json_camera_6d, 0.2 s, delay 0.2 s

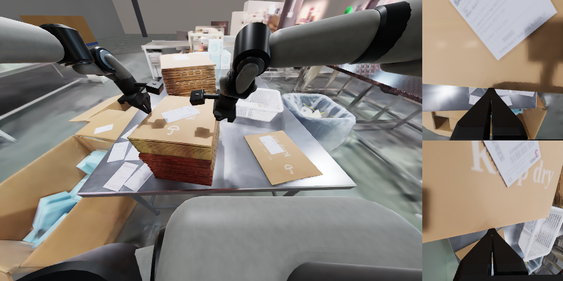R 29 -81 446, -18 38 91, 8 -91 40, 0. L -245 -111 467, 21 62 75, -12 78 -61, 0. Base. Camera 499, 0 -69 -72
{"right": {"position": [0.029, -0.081, 0.446], "rotation": [-0.980, -0.145, -0.139, 0.078, -0.913, 0.400], "gripper": 0.000}, "left": {"position": [-0.245, -0.111, 0.467], "rotation": [0.970, -0.042, -0.239, -0.117, 0.781, -0.614], "gripper": 0.000}, "base": [0.000, 0.000, 0.000]}

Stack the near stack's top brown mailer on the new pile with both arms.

{"right": {"position": [0.027, -0.100, 0.425], "rotation": [-0.982, -0.155, -0.109, 0.101, -0.915, 0.391], "gripper": 0.000}, "left": {"position": [-0.248, -0.123, 0.441], "rotation": [0.975, -0.050, -0.215, -0.095, 0.783, -0.615], "gripper": 0.000}, "base": [0.000, 0.000, 0.000]}
